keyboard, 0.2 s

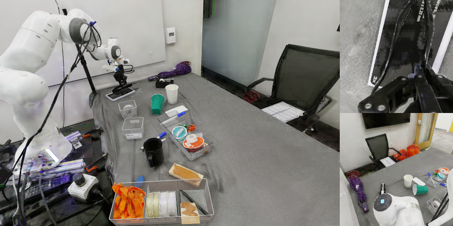R -421 559 1236, -5 100 -6, -84 -1 54, 5. Camera 621, -4 57 82, 100 7 0

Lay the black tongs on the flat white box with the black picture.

> a1 x5
